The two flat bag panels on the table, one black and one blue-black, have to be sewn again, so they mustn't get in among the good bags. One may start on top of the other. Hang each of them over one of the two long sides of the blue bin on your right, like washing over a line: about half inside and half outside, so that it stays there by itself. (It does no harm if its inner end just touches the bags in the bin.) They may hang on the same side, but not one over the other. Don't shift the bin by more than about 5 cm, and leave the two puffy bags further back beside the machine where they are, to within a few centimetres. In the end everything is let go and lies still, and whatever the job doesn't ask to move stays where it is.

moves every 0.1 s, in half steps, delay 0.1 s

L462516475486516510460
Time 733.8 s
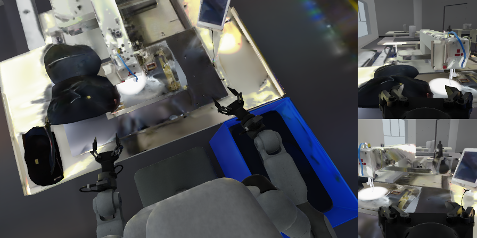C577 R548753342445528579582497558090e618714194 L424746293479524595598500521089e451726133

L425534451474534521460
L396544438468538528467
L396546436466536527486
L396544438468536528500
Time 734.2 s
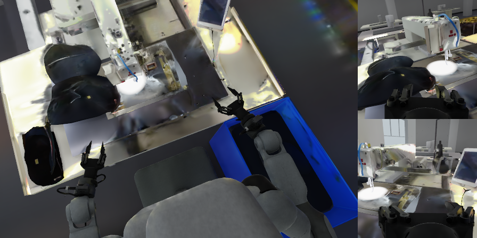C577 R548753342445528579582497558089e618714194 L408754281500542591598517492046e430715129

L400542439471538526500
L398544438469538524500
L396544436469536526500
L396542438469536526500
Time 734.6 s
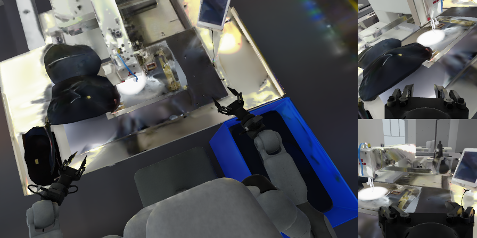C577 R548753342445528579582497558089e618714194 L389763268516562577586529459045e408699131

L398544437469538526500
L398544437469538526500
L399546435469536524500
L400550437473532521500
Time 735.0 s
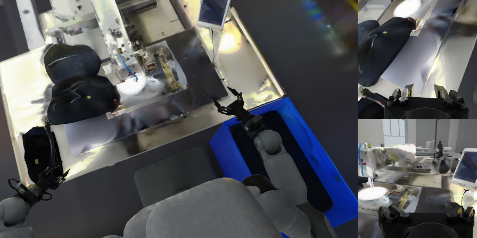C577 R548753342445528579582497558089e618714194 L369772255522580556564531430045e392685140

L401552435476526517500
L401554433478524516500
L403556434481522515500
L401556433481520515500
